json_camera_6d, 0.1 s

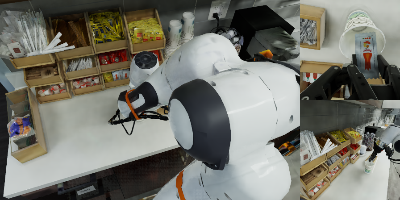R -58 -9 942, -13 33 93, -93 28 -23, 37. Camera 904, 1 -61 -79
{"arm": {"position": [-0.058, -0.009, 0.942], "rotation": [0.340, 0.900, -0.273, -0.932, 0.284, -0.227], "gripper": 0.037}}

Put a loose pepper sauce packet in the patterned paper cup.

{"arm": {"position": [-0.056, 0.013, 0.980], "rotation": [0.329, 0.916, -0.227, -0.934, 0.281, -0.221], "gripper": 0.036}}
